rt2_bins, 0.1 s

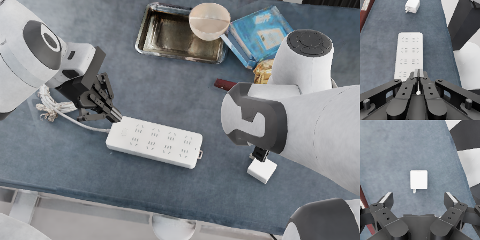R 348 -203 147, 0 0 -100, -89 45 0, 85. L 356 146 158, -7 -57 -82, -99 11 1, 1. Camera -141 -80 1018, 51 8 -86, 16 -99 0

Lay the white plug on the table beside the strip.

1 128 128 128 128 128 128 1 128 128 128 128 128 128 254
